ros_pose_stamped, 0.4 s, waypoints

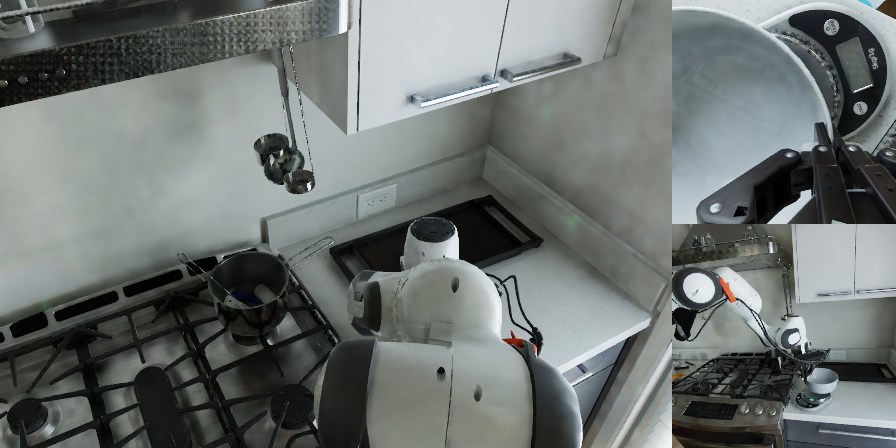R 648 -151 118, 10 -8 -99, -76 63 -12, 4. Camera -50 46 1035, 76 -3 -64, -4 -100 0
pose: {position: {x: 0.6483, y: -0.1514, z: 0.1180}, orientation: {x: -0.425, y: 0.903, z: -0.055, w: 0.028}}
gripper: {position: 0.0037}

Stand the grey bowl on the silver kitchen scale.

pose: {position: {x: 0.6286, y: -0.1344, z: 0.1082}, orientation: {x: -0.389, y: 0.919, z: -0.064, w: 0.027}}
gripper: {position: 0.0000}
